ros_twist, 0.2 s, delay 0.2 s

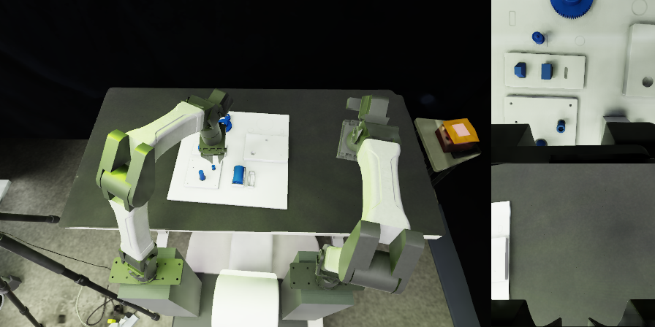R 290 -306 168, 55 -10 -83, -18 -98 0, 29. L 323 76 81, 23 -3 -97, 0 -100 3, 21. Camera -172 -42 878, 52 3 -85, 3 -100 -1

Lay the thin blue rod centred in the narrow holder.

right_twist: {linear: {x: 0.000, y: 0.000, z: 0.000}, angular: {x: 0.00, y: 0.00, z: 0.00}}
right_gripper: {position: 0.029}
left_twist: {linear: {x: 0.035, y: 0.115, z: -0.014}, angular: {x: 0.03, y: -0.06, z: 0.05}}
left_gripper: {position: 0.027}
